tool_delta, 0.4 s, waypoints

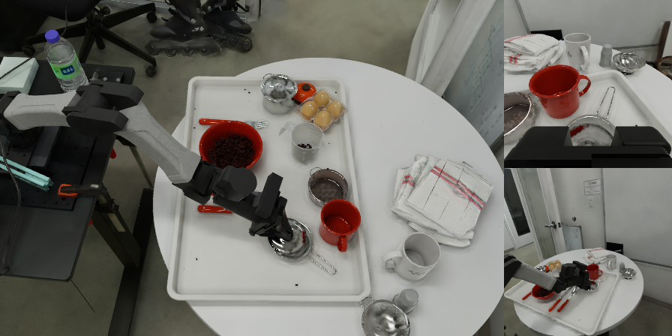R 81 980 418, 87 40 -28, -31 0 -95, 13. Camera 1030, 0 85 52, 100 0 0

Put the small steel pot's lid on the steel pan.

R507503507499506500487
